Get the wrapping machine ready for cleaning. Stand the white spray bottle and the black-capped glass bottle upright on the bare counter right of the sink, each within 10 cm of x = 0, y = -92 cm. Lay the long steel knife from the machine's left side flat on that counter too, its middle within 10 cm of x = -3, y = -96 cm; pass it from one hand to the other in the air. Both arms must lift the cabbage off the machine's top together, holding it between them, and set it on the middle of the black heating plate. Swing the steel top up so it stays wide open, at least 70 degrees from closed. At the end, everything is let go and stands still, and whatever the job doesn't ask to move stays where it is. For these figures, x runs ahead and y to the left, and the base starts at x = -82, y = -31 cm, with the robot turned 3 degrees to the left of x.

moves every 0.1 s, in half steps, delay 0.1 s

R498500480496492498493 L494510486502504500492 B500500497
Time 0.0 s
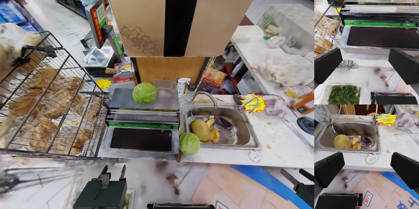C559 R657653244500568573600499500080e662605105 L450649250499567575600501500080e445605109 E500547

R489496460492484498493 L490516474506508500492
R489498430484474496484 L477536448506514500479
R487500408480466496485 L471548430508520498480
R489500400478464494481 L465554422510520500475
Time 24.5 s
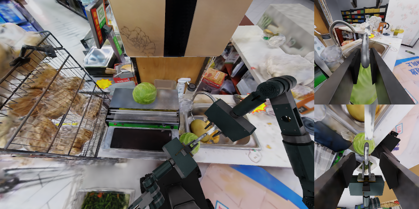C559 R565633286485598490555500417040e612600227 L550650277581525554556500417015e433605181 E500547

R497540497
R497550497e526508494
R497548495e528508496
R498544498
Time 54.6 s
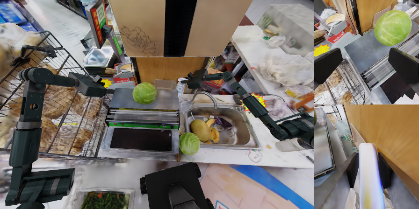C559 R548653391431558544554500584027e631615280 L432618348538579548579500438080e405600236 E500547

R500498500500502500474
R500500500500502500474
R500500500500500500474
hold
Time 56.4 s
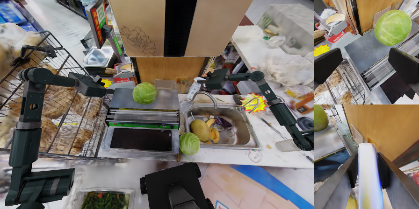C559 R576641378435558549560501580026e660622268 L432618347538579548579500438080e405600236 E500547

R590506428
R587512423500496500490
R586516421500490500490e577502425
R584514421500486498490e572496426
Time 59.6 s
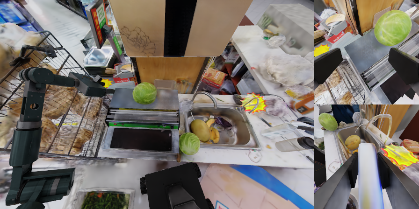C559 R703653300430557543552501585026e705617200 L432618348538579548579500438080e405600236 E500547

R500500500500500500536
R500500500500500500524
hold
hold
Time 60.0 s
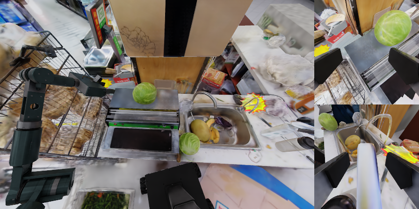C559 R703653300430557543552500585061e705617200 L432618348538579548579500438080e405600236 E500547

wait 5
R500486500
R500472500
R498454502
R493444505502498502500
R468452513505494507500
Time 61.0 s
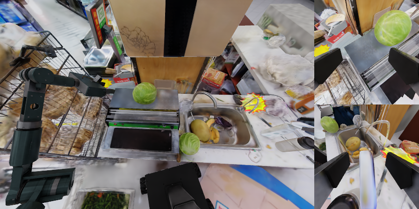C559 R702647300430557543552501585061e706616200 L432618348538579548579500438080e405600236 E500547

R446462523504492511500e502498511
R421476533507488516505e498506520
R402484542508486520505
R396488544507484522505
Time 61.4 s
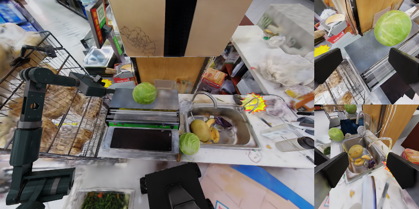C559 R689639306422548540546502589065e706617204 L432618348538579548579500438080e405600237 E500547

R396488544509484523500
R394486544509484525500
R394486544509484525500
R395486546510486521506
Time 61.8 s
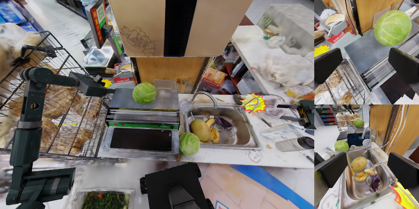C559 R667637315411531532535503594069e702621213 L432618348538579548579500438080e405600237 E500547

R396486544508486520506e458532558
R394486542507488516505e453534555
R392484543506492512500
R392486541502498509500
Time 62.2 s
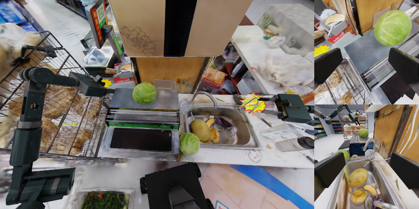C559 R645634325405517526526501597077e694627224 L432618348538579548579500438080e405600237 E500547

R392486541
R393486538502502500500
R393484538501504496500
R392484535498508491500
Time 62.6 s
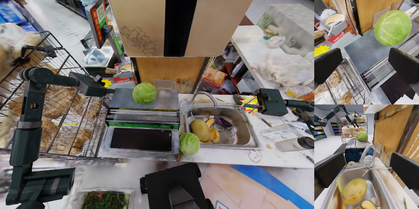C559 R622632334405516527528501596078e687631230 L432618348538579548579500438080e405600237 E500547

R390484533497510487500e466514525
R391488529497510487500e464512531
R391488531497510487500
R390496526497506485500 L500504500
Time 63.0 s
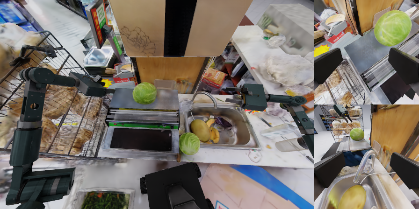C559 R599631342410526534536501593078e680633236 L432618348538579548579500438080e405600237 E500547

R390498525497502485500 L504508499500502498500
R390502523497500487500 L510516500501506496500
R388506522497498487500 L514524501503510497500
R389512520497496487500 L520536500503512495500
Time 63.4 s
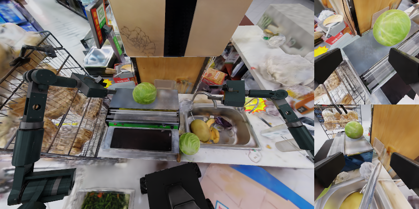C559 R576632347414537535538500593078e672632248 L434621348541578548576500435080e405601236 E500547

R389514518498494489500e419496560 L527544500506514493500
R388518514496490489500e412494556 L527546500506516493500
R385522511494488488500 L527548500504516493500
R386522513496488489500 L527546500504516493500
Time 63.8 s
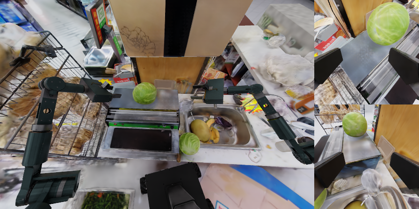C559 R553637351417547530533499594078e656631260 L439630348550574546568499427080e407605235 E500547

R387524512496486489500 L527546500506516493500
R387524512496486489500 L526546502506516493500
R386524513496488489500 L529546500504516493500
R393524511496490489500 L529544500504516493500
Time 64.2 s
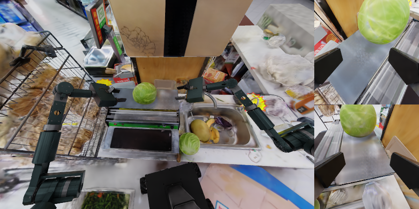C559 R530643354419555521524499597078e637625271 L445640348559569542559499419080e410607235 E500547

R397524510496490491500 L526544502506516493500
R414528507497492493500 L528544502506516493500
R429528505 L529544500504516493500
R452524502 L522532501503512495500
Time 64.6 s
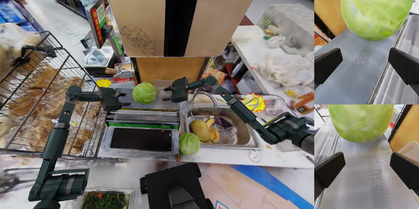C559 R510650356421560514518500598078e619616277 L451651348568564536548499412080e413606237 E500547

R467518499 L516520504503508497500
R484508498 L508508502
R494502499
hold
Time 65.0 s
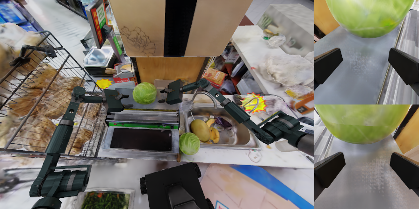C559 R505655355422561514518500598078e613614277 L454655348571562533543499410080e415603240 E500547

hold
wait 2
R486498499 L515498505
R469498499 L533496509
R464496498 L537494510
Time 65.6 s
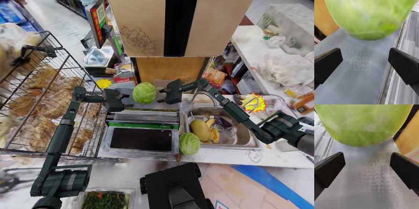C559 R502654355422561514518500598078e611613277 L456654349571562534544499410080e416603240 E500547

R466496498 L535496510
R472496498 L529496509
R476496497 L525496506
R482498498 L520496502
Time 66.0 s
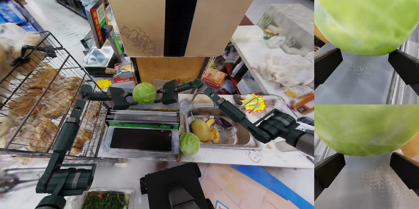C559 R497655355422561514517500598078e606610277 L462654351571562534543499410080e420603242 E500547

R486498499 L516496502
R488492499 L510494502
R492488498 L508490502
R496482499 L504484499
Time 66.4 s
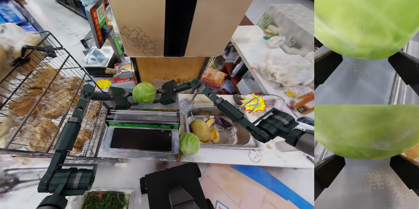C559 R495655355423562514517499599078e604608278 L463654351570563534544500410080e420603242 E500547

R496478499 L502478500
R496472499 L504474501
R496468499 L502470500
R498478500 L502480500
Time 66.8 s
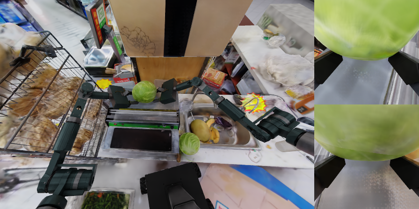C559 R495652355423562514518500598078e604608278 L464650351570563534544499410080e420603242 E500547

R498490500 L502492500
R498496500 L502496500
R498496500
R496496499 L502496500
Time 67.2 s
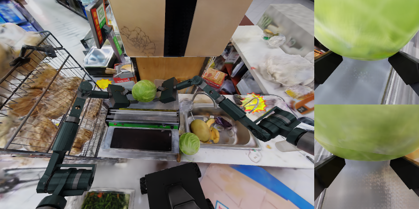C559 R495650355423562514518500598078e605608278 L464648351570563534545499410080e420603242 E500547

R496496499
R498496500
R498496502 L502498500
R498496502
R498494500 L502496500
R496494499 L502496500
R496496499 L504496501
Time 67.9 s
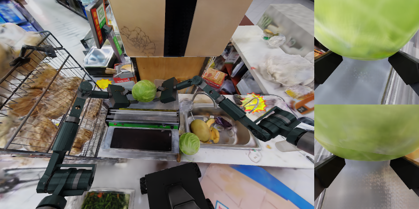C559 R495650355423562514517500598078e605608278 L464648351570563534545499411080e420603241 E500547

R498496500 L504496501
R498496500
R498496500
R494496480 L500496484
R492494461500502502500 L497496467500502498500
R492498435502504500500 L495498441502504498500
R490500416502506500500 L493500421502506500500
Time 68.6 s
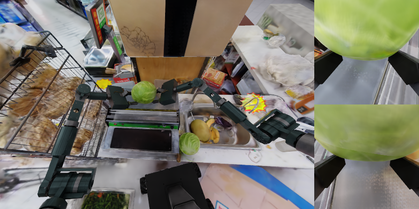C559 R495649350423562515520500598078e608613276 L463647347571562534544499410080e417609237 E500547

R488498407500506500500 L491500414500508500500
R488500407500504500500 L491500414500508500500
R489498410502504502500 L491500414500506500500
R490498408500504502500 L493500414500506500500
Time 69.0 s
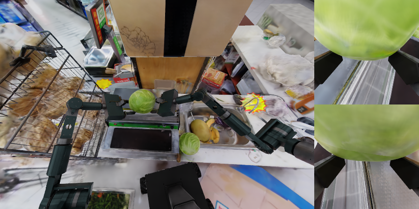C559 R493650331424562519525500597078e615624268 L461647329572563531540499408080e412621224 E500547

R488498407500504500500 L493500414500508500500
R488498407502506500500 L493500414502508498500
R488498407502506500500e502538447 L493500414502506498500
R490498408500504502500 L491502414500506500500
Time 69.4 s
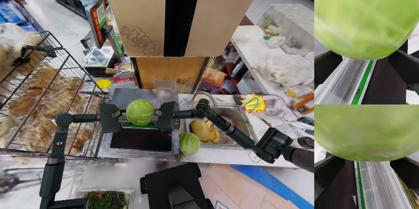C559 R491650312426563523529499596078e618632259 L459647312573562528535500406080e407629211 E500547

R489500413500504502500 L493506423500506500500
R490504418500504500500 L493512429502506500500e498524446
R489512428500504502500 L495522439500506500500e503522451
R491520439 L497526450
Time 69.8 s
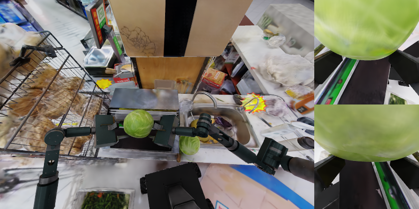C559 R489652295427563526533499594078e618638249 L458649296574562524532499405080e405635199 E500547

R494532452500502502500 L499536461502504500500
R494538462 L499542469
R496546470498502500500 L501548476
R497550477 L502550480
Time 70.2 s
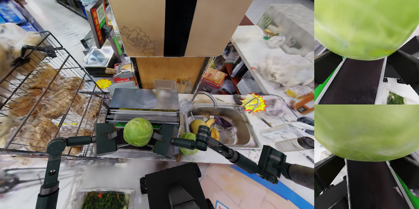C559 R488659287427562528535499594078e619642242 L457657288575563523530499405080e406638190 E500547

R496546481 L502546484
R498542483 L501540486500504500500
R498532489 L502528492
R499522494 L503520497
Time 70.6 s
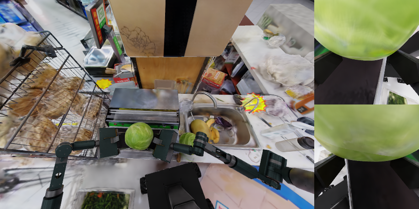C559 R488669283427562528535500594078e621644237 L456667285575563522529499404080e407640186 E500547

R498516498 L502514498
R498514500 L502514498
R500512500 L502512498
R500512500 L504512499
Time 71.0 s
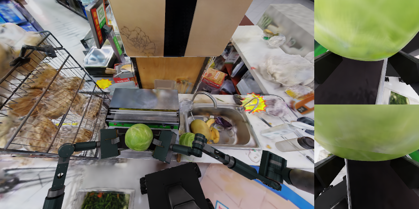C559 R487672283426562528534499594078e621644237 L456670284574563522528500404080e407640185 E500547

R500508500 L504506499
hold
hold
hold
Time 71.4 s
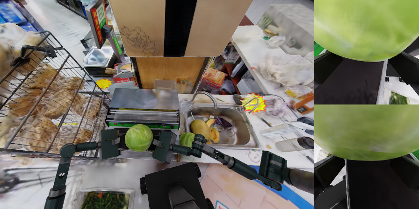C559 R487673282426562527534499594078e622644236 L456672284575563522528500404080e407640184 E500547

hold
R515496499 L490498500
R530496496 L477496501
R537488500498504500500 L473492502500498498500
R539478507497506497500 L470488504
R542458516489512493500 L472474508503494497500
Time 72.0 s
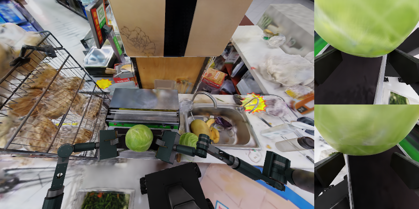C559 R492670282426561528536501593078e625645236 L454671283576561521527499404080e406640184 E500547

R546440525483518492500 L475464513504492493500
R546422533481524494500 L476448515504488491500
R546416539477528493500 L475436519505484489500
R544428549472534496500 L477434519507482487500
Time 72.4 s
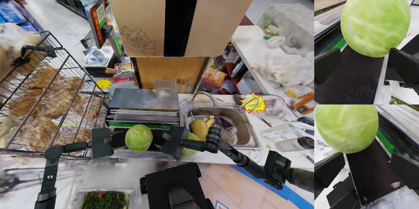C559 R503658287435570529551511586078e622644238 L449661286578556528534500406081e405639184 E500547

R546440560471538500500 L479434522507480485500
R549460573467544503500 L479444530507478485500
R551476583464550506500 L481454537507476487500
R552486588461554510500 L484470544509474488491
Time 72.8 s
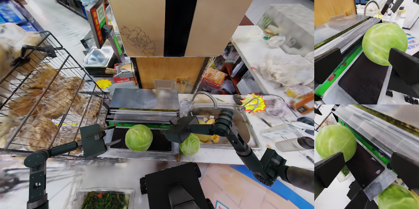C559 R513647300444577530574530560078e613641242 L444648292577546544549501413081e407641182 E500547

R553494592459556509500e476478534 L485482550511472488491
R554498594459556509500e482474545 L487496557511468486487
R556496595461556510500 L490506563511466486490
R555498592459556509500 L491516568511464488487
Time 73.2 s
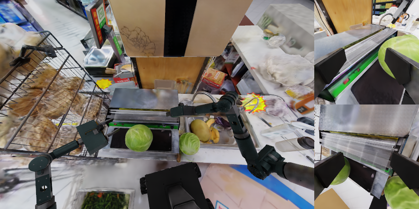C559 R525646320451583528587548512078e607636248 L440645305568535564568503426066e417644181 E500547

R553496592459554509500 L492520572513462489489
R539506574470542507500e497468551 L492522570513464487486
R524516557478530505500e513478542 L495522569511464486489
R511536533487516501500 L496516552509472490492
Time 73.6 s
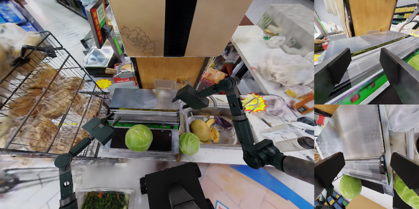C559 R534647336454586522580551468078e602630256 L437649320550522584586502449048e432648181 E500547

R494542517 L500510535506482493494
R495530503 L500504516503492497500
R500508500e512502503 Le490500498
Re511500505 Le487500495
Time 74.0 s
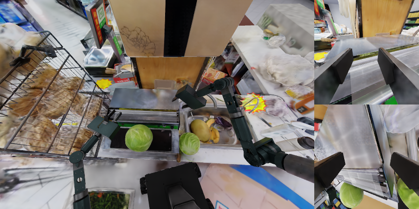C559 R534654340455587520578550462078e603629258 L437651327540517590591500459042e441649183 E500547

hold
hold
hold
R494506501
R489514504
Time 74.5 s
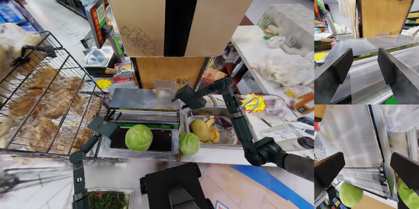C559 R534654340455587521578550463078e604629258 L437652327540517590591500459042e440649182 E500547

R487510503
R487506501e512496511
R487502501e515496514
R491500502
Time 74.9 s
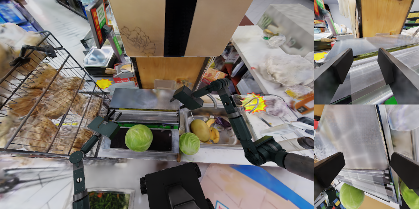C559 R531656340454587521578550463078e604629259 L437652327540517590591500459042e440649182 E500547

R487498501
R487498501
R490496500
R492492500e511494513
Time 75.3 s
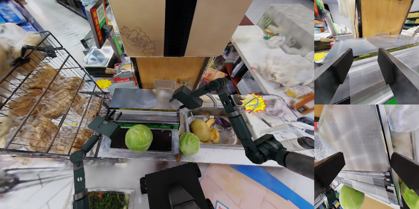C559 R530656341456587521578549462078e605628260 L438652327541517590591500459042e440649183 E500547

R491490502e515492516
R493488503
R494488501
R492486500
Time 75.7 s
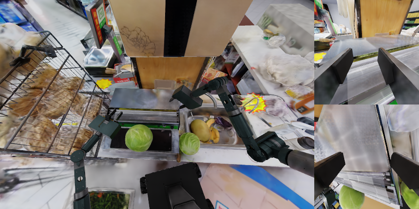C559 R530656341457588520579548462079e607627262 L438652327541517590591500458042e440649183 E500547

R494482501
R495480503e509490516
R495478503e513490517
R497478503
